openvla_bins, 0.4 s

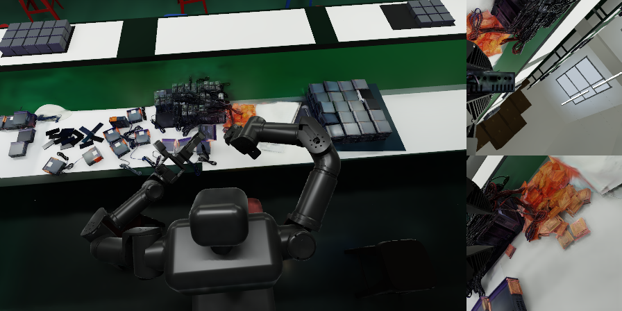R -13 -114 1283, -18 -23 96, -68 73 5, 38. L -152 -95 1224, 58 -73 35, 48 -4 -88, 28. Camera 1232, -2 -48 -88

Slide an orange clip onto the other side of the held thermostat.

138 132 142 108 137 166 104 128 136 125 165 118 159 0
